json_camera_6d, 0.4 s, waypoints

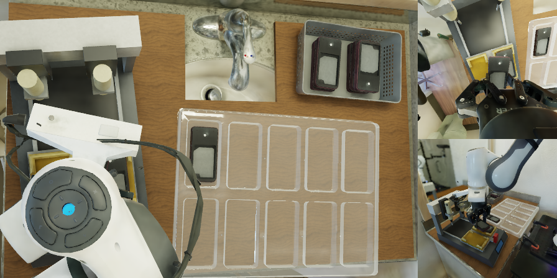R -196 81 688, -23 7 97, 95 21 21, 55. Camera 868, 23 -7 -97
{"arm": {"position": [-0.196, 0.081, 0.688], "rotation": [0.188, -0.976, 0.110, 0.954, 0.209, 0.214], "gripper": 0.055}}

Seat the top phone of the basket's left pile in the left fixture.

{"arm": {"position": [-0.243, 0.082, 0.696], "rotation": [-0.080, -0.996, 0.051, 0.970, -0.066, 0.235], "gripper": 0.014}}
